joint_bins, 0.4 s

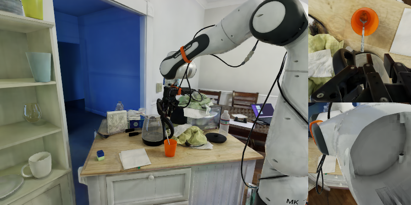R joints -8 -2 -14 -123 2 126 5, 515 -200 238, 8 0 -100, 46 89 3, 24. Camera 93 556 512, 55 -80 -23, -82 -57 2

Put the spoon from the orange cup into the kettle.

129 127 131 127 126 124 145 70
